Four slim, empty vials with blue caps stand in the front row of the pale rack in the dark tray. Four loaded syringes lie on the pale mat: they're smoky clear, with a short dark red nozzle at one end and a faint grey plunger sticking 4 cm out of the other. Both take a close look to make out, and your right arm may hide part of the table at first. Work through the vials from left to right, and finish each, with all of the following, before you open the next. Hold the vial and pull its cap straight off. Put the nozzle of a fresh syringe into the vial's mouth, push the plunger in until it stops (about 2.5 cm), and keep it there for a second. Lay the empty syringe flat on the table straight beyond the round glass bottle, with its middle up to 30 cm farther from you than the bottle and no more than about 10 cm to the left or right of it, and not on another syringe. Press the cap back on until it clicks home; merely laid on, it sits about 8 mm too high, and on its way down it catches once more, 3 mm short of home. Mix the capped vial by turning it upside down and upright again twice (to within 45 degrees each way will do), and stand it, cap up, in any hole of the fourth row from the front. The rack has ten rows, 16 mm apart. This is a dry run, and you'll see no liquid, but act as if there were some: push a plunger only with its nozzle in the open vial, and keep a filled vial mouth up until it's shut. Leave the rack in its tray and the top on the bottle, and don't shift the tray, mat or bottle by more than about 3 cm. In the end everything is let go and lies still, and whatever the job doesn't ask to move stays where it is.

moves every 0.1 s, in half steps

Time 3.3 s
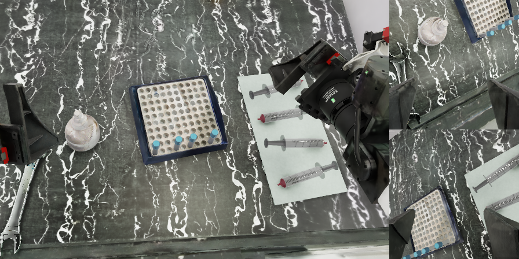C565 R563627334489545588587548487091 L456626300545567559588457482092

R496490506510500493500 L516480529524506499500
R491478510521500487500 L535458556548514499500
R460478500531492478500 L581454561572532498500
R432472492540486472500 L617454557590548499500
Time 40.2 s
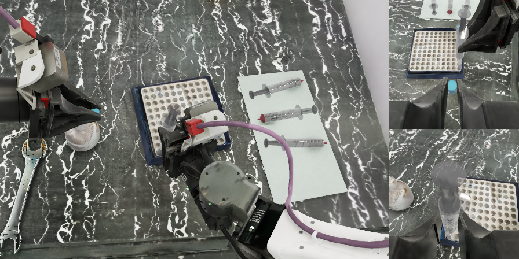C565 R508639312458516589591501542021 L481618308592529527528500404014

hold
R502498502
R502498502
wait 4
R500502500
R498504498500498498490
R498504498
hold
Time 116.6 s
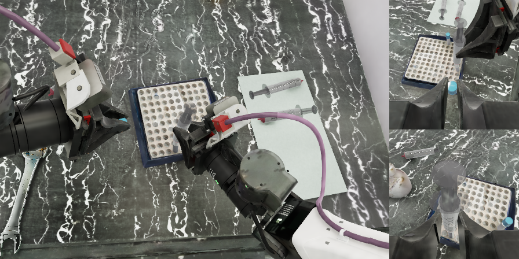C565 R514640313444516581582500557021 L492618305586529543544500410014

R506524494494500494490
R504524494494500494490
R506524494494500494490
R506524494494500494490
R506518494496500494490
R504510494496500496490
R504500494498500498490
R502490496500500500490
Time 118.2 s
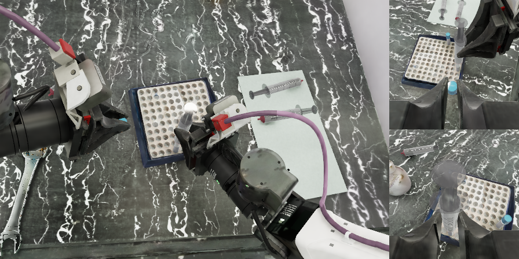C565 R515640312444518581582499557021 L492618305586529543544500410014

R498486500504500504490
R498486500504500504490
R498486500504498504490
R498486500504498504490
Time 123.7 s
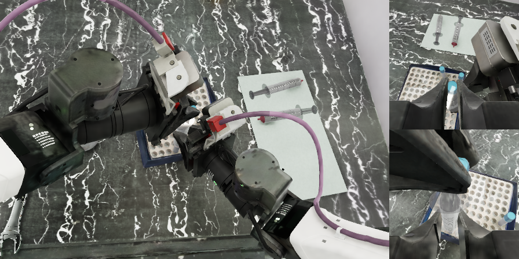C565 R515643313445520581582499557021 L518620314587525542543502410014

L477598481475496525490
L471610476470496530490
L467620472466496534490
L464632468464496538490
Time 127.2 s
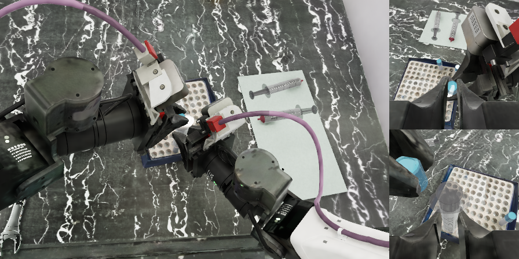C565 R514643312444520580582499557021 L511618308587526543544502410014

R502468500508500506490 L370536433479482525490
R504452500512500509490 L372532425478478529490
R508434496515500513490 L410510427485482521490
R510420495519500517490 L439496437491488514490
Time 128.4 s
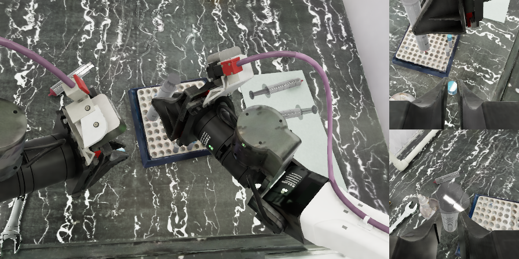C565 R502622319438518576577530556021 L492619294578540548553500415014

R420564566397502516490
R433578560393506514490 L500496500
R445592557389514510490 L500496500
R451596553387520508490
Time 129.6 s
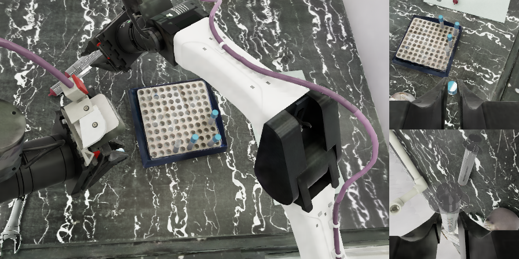C565 R468647349445577532564564458021 L492619293578540549553500415014

R473592482460510494490
R489592481468506490490
R501584478475502489490
R505576480481500489490
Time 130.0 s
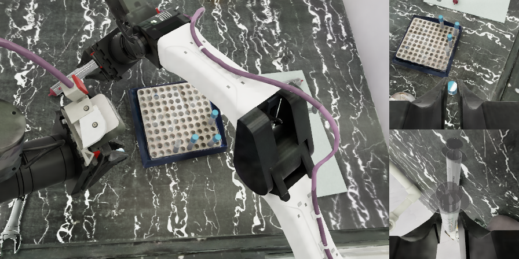C565 R466658348447581525563557447021 L492619293578540549553500415014

R503554482486500491490
R503536486490498493490
R501526486492498494490
R501524486492498494490
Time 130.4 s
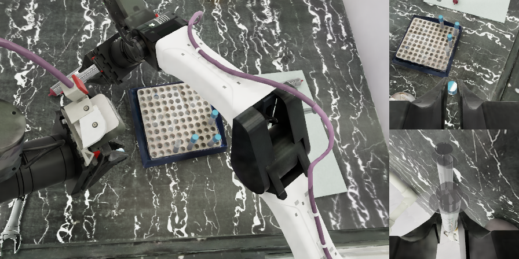C565 R466660348448582523564555446021 L492619293578540549553500415014

R501524486492498494490
R501528486492498494490
R503528486492498494490
R503522488494498496490
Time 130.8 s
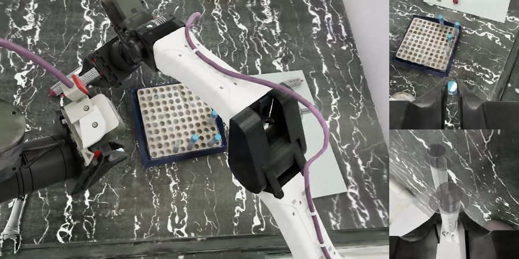C565 R466663347450584521565552445021 L492619293578540549553500415014

R500508492
R500496498
R500494500
R500494502
R500494502
R500494502
R500494502
R500494502
R500494502
R500494502
R500494502
R500494502
R500496502
R500496502
R500496502
R500496502
R500496500
hold
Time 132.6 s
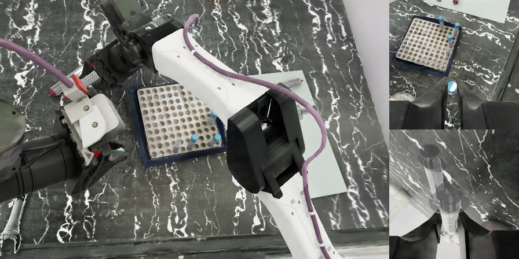C565 R466664346450585520565551444021 L492619293578539549553500415014

hold
R502506498
R504512498498500498490
R504524496496500496490
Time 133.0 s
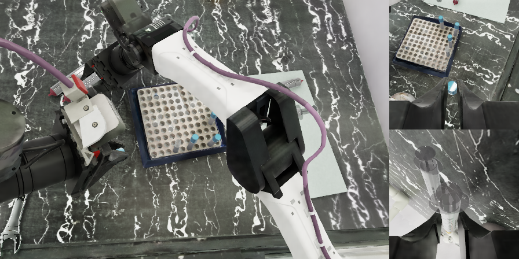C565 R466665346451585519566551444021 L492619293578539549553500415014

R504530496494500496490
R504542496492500494490
R506552494490500493490
R506552494490500493490
R506552494490500493490
R504548494492500494517
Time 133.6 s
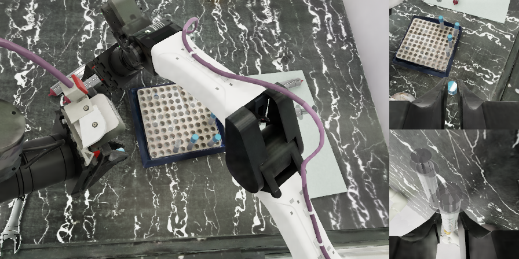C565 R467667346451585518566550444021 L492619293578539549553500415014

R504544494492500494517
R504542494492500494516
R504538496494500494500
R504522498
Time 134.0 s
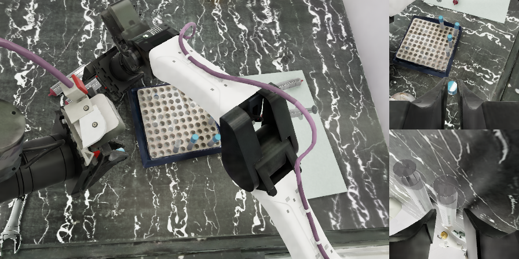C565 R467671345452586516567547443036 L492619293578539549553500415014

R502504498
R504504498
R504504498
R504504498
R502504498
R502504498
R502504498
R502502498
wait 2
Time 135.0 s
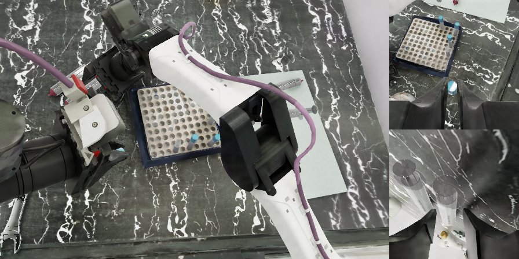C565 R467671345453587516567547442036 L492619293578539549553500415014

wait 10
R500488502502500502500
R498476504504500504500
R493440510516496509500 L508486502504502496490
R491404518525490513500 L514472507509502490490
R509362513541482512500 L529458514519508481490
R524322507553474515500 L545448523528512473490
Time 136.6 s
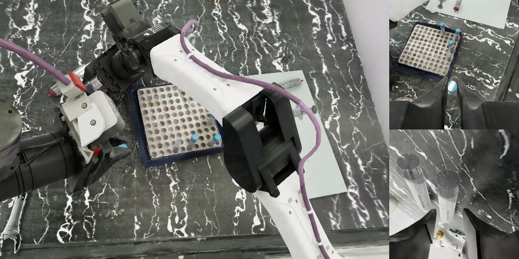C565 R469668344454587518571548449036 L493615295580534550553502415014

R560294493563466514500 L561474527532520472490
R583278489573460514500 L570512530531524476490
R613300480578458508500 L572552530525528483490
R635328477580458502500 L570566532523528485490
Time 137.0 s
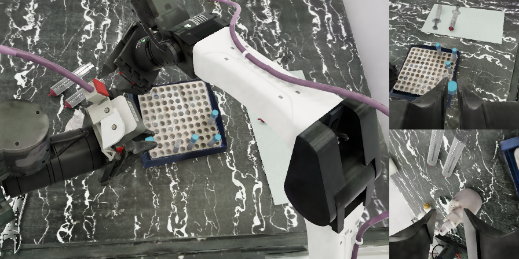C565 R483644336449581530578558477036 L503621299587523544544505411014

R650364472580458496500 L560570531519524487490
R652390466581458490500 L548576531517520491490
R657418457579456484500 L531570520512514493490
R661436451579456482500 L517562511510510495490
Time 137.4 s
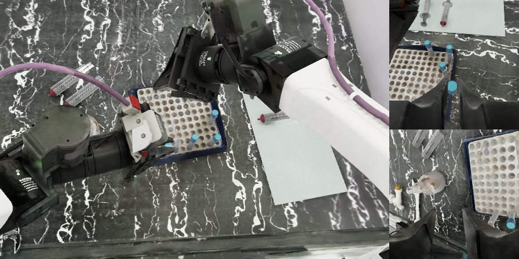C565 R510633327450575544585552510036 L511638304590523537537506407014

R659450449579456478500 L504552502506508498490
R655456451581456476500 L496550498502506500490
R645472450582454472500 L494536498
R641490446580452470500 L492528496500502502490
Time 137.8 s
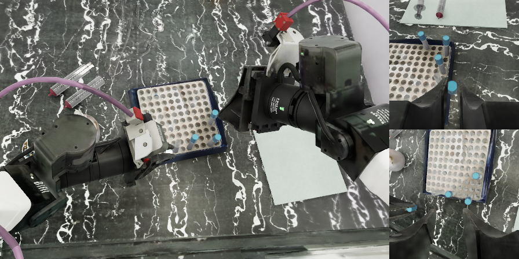C565 R538631316453567558588530537036 L511645304590523536535506407014

R639508446572462468500 L494514496
R635516451566470470500 L494506498
R604508470553482477500 L494508496
R575502482543488484500 L492510496
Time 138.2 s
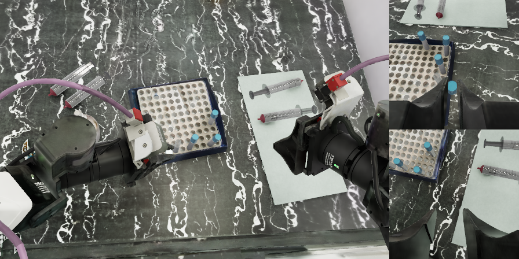C565 R562635307461558571589504546036 L511645304591522536535506407014

R530494496529486492500 L492510496
R504492500520486499500 L492510496
R490492505514486503500 L496506498
R488492505510490507500
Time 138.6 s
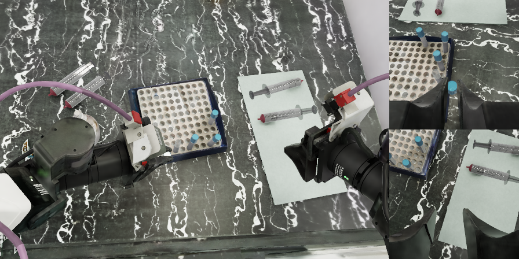C565 R566636306461555574587496549036 L511647303591523535535506407014

R488490505510492509500
R490490507510494509500
R490488507510494507500
R492488508508496504500
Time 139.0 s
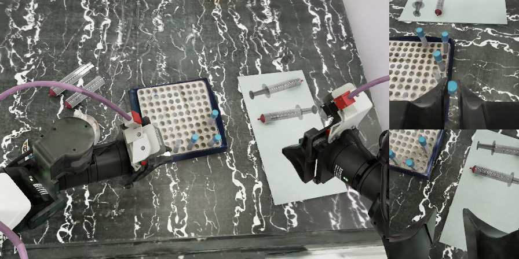C565 R565636306458554573586498551036 L511646303591523535535507406014

R496488508508498504500
R498492506
hold
hold
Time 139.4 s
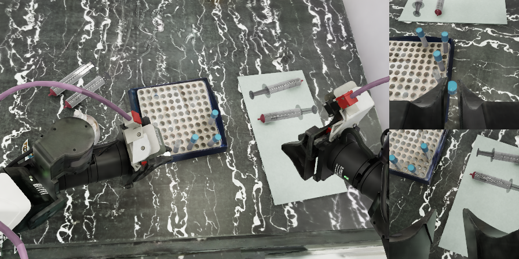C565 R564635307456551574585497552036 L511646303591523535535507406014

hold
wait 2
L507494510502502496490
L515488519504502492490
L524492535502502492490
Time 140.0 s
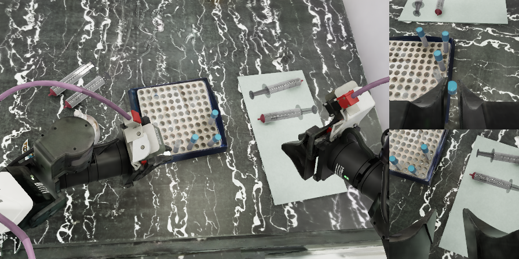C565 R564635307456550574585498552036 L511648304591523535534506406014

L535490548502502492490
L541486556503500490490
L539484556505500490490
L528490540502500492490
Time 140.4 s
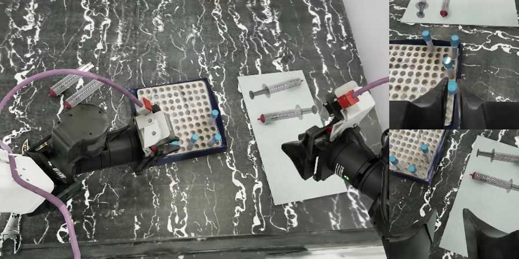C565 R564635307456551574585498552036 L515651311591523535535506406014

L521492525500500494490
L515486515
L513484511
L513480511
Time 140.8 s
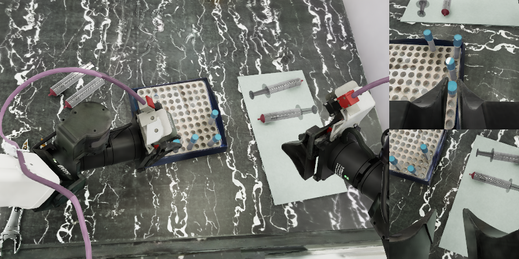C565 R564635307457551574586498552036 L515652312591523535534505406014

L513480511
L513482511
L513482511
L512484509
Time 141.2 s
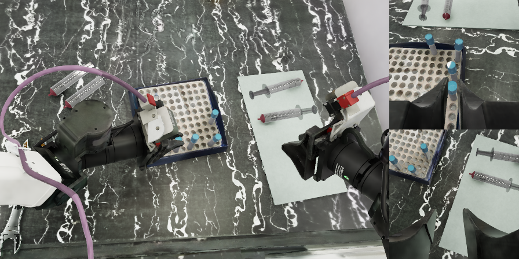C565 R564635307457551574586498552036 L516650313591521535535506406014

L506490504
L502496500
hold
hold
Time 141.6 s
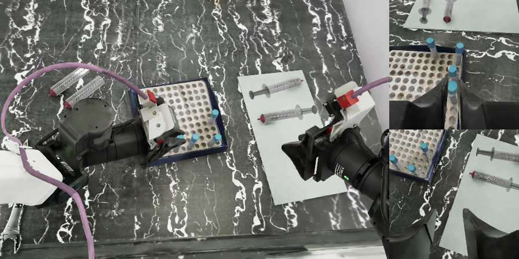C565 R564635307457551574586498552036 L517650313591520535535505406014

L500492500
L500484498
L498480498
L496476496
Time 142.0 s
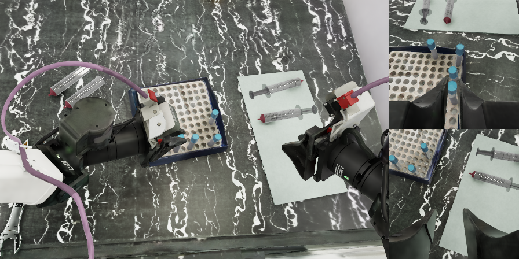C565 R564635307457551574586498552036 L517649313591520535535505406014

L500474500496500502490
L504472504
L507472510
L505476510
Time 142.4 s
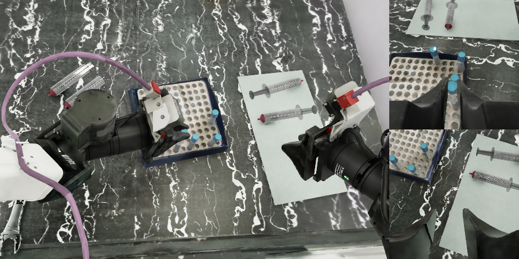C565 R564635307457551574586498552036 L518645315592520535535504406014

L500492506496500504490
L496506502494500506490
L492522498492500508490
L492532498489500509490
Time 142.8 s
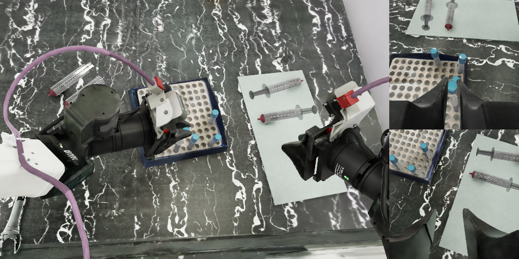C565 R564635307457551574586498552036 L519645315592521534534503406014

L494534498492500508490
L494536498492500508490
L494530498492500508490
L494518498496500506490
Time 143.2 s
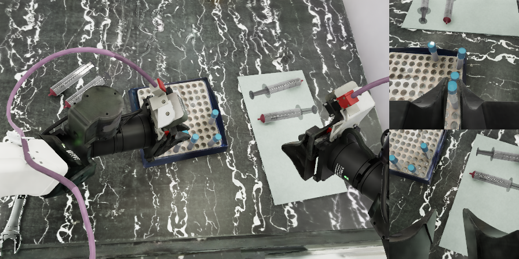C565 R564635307457551574586498552036 L519649315591524533534501406014

L494512498
L494510500
L494510500
L494510500
L494510500
L496506498
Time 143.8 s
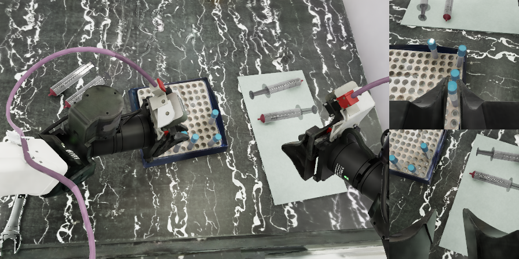C565 R564635307457551574586498552036 L518650315591526533534500406014

L498504498
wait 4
L500500502
L498500504
L498502504
L498504502500500500490
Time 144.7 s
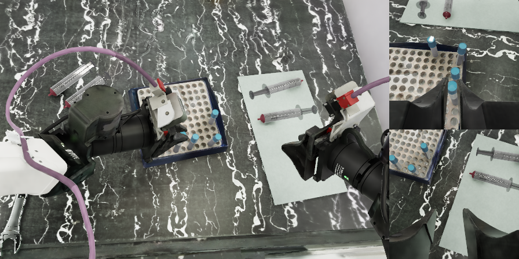C565 R564635307457551574586498552036 L518650315591527533534500406014

L500514502498500502490
L500524500496500504490
L500526500496500504490
L500522500
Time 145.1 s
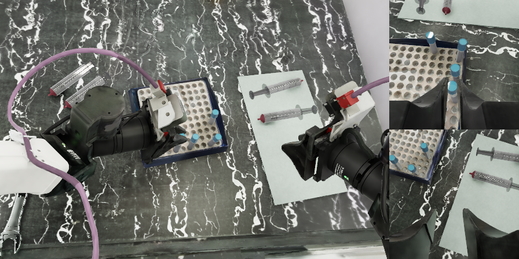C565 R564635307457551574586498552036 L518653315590528533534499406014

L500512500
L500508502
L500506500
L500506502
L500506502
L500506502
L500506502
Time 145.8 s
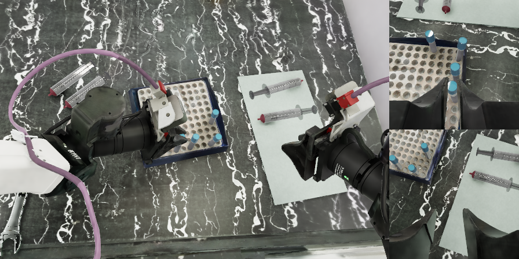C565 R564635307457551574586498552036 L518653315590528532534499406014

L500506500
L498506500
L498506500
L498506500
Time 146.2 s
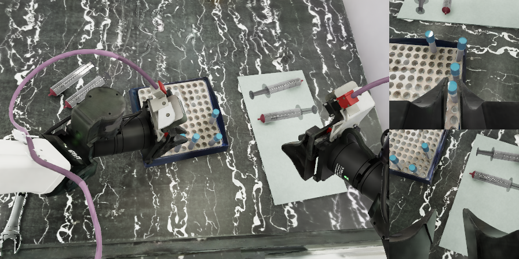C565 R564635307457551574586498552036 L518653315590528532534499406014

L498506500
L498506500
L498506500
L498506500
L498506498
L498506500
L498506500
L498506500
L498506500
L498506498
L498504500
L498504500
L498506498
L498504500
L500494502504500496490
L504482504511500491490
L502488498511500491490
L498492494513502489490
L493508482506506492490
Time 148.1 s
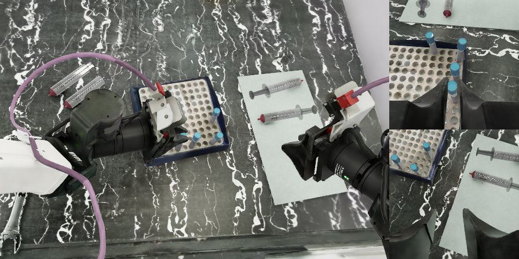C565 R564635307457551574586498552036 L518653316591524533534501406014

L489524473502510498490
L483538475494510504490
L479550477487508509490
L473570472479506517490
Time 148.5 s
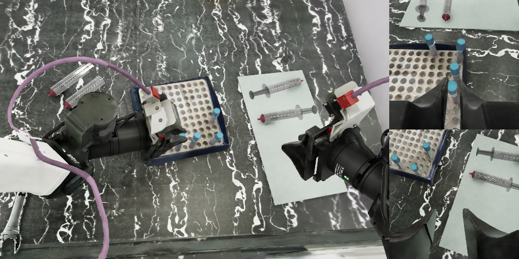C565 R564635307457551574586498552036 L518653316593521531531503405014

L468590464473502525490
L460608456466500530490
L455626449460498536490
L445644441454498541490
L436662432447498547490
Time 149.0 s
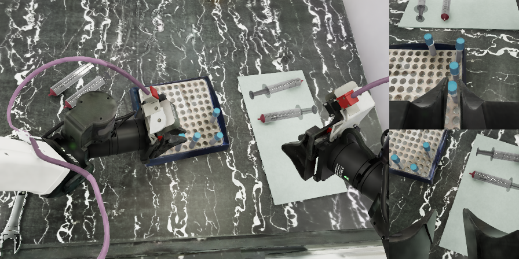C565 R564635307457551574586498552036 L518653315593521530530503405014

L426680424441496553490
L417696413435496558490
L413692411435494558490
L403706400428494564490
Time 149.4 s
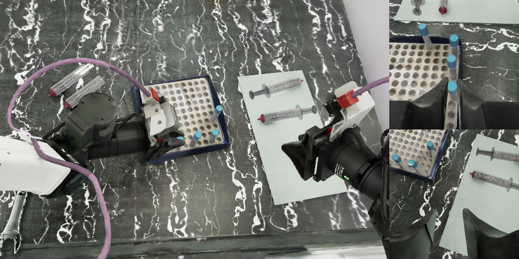C565 R564635307457551574586498552036 L517656315593523530530502405014

L399712398426492566490
L396716394424492568490
L396714394424492568490
L396714394424492568490
L396714392424492568490
L396714392424492568490
L396712394424492568490
L396712394424492568490
L396712394424492568490
L396712394424492568490
L396712394424492568490
L396712392424492568490
L396712392424492568490
L396712394424492568490
L396712394424492568490
L396712394424492568490
L396712392424492568490
L396712392424492568490
L415684411437494555490
L434654430450496543490
L453616449464498532490
L470580466475500521490
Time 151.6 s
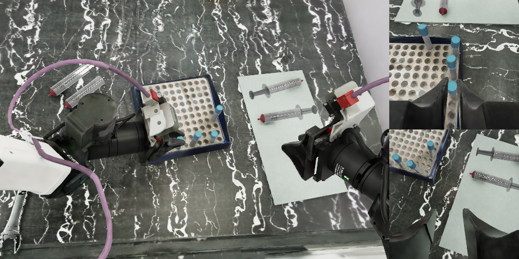C565 R564635307457551574586498552036 L517656315593522530530503405014

L481552475483500513490
L489526481492502506490
L495504486496502502490
L499486490500502498490
L498470492504502496490
L498454494506502494490
L498432494513502491490
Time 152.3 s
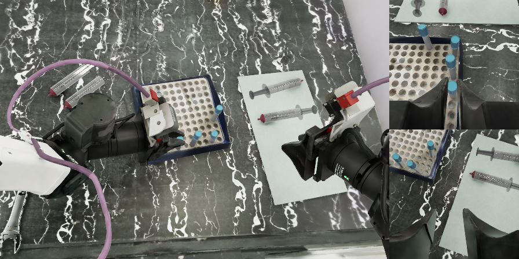C565 R564635307457551574586498552036 L517655315593523529529502404014

L500408496517502485490
L502406498521502483490
L502412498519502483490
L502434498515502485490
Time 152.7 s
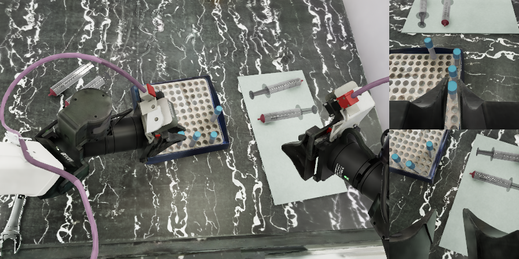C565 R564635307457551574586498552036 L517649315593519530530505405014

L502450496513502489490
L502454496511502489490
L502454496511502489490
L502454496511502489490
L502454496511502489490
L502456496511502489490
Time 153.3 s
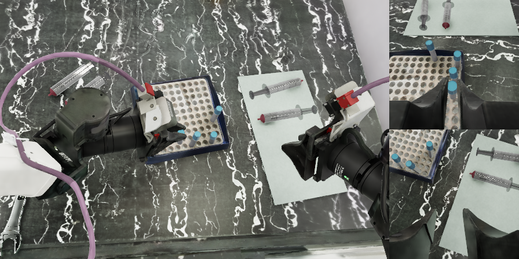C565 R564635307457551574586498552036 L517646315594517530530506405014

L504462498511502491490
L504476498506502492490
L502490498
hold
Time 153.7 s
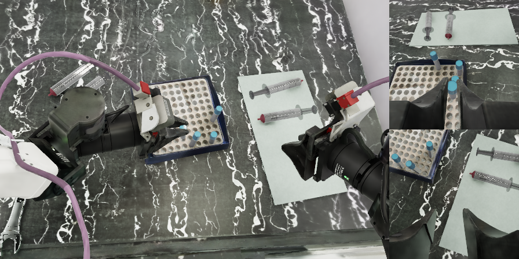C565 R564635307457551574586498552036 L517642315594512531530510405014

L502504496
L500504498
L500506498
L500506498
L500506498
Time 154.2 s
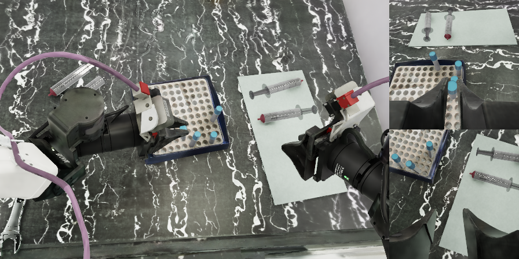C565 R564635307457551574586498552036 L517642315595512530529509405014

L500504500
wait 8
L498496492496502502490
L497490486492502502490
L492486460464510504490
L488478433436516504490
